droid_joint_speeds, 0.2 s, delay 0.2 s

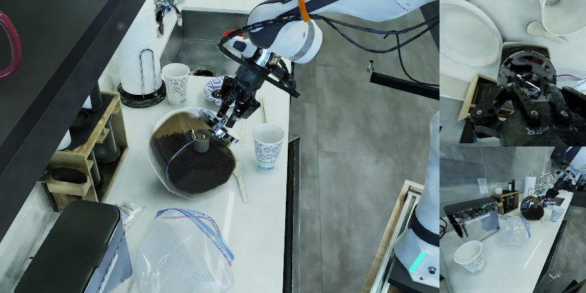R joints 28 -2 -35 -134 45 138 -100, 554 23 171, 28 47 -84, -87 50 0, 43. Camera 76 858 915, 38 -65 -66, -86 -51 0

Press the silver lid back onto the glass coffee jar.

[0.01, 0.00, 0.01, 0.00, 0.03, 0.02, -0.02, 0.97]
